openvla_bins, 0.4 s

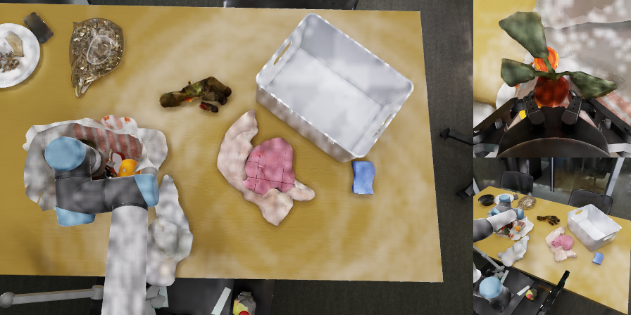R -400 31 992, -10 14 99, -63 -78 5, 65. Camera 1050, 1 -17 -99

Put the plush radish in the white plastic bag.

127 128 128 128 128 129 239
